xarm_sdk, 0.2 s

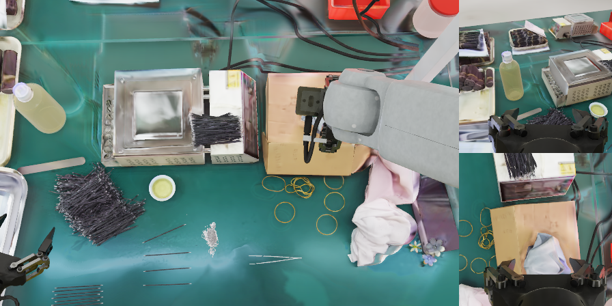R 489 -213 192, 24 -2 -97, 96 -12 24, 89. L 300 322 215, 78 -24 -57, -29 -96 -1, 89. Camera 171 -24 1212, 24 -1 -97, -3 -100 0
right.set_servo_cartesian([489.1, -212.8, 191.6, 165.9, -0.4, 82.9])
right.set_gripper_position(850)
left.set_servo_cartesian([299.6, 322.5, 215.0, -179.5, -55.0, -17.4])
left.set_gripper_position(850)

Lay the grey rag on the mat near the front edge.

right.set_servo_cartesian([495.0, -215.0, 179.7, 165.6, -0.4, 82.9])
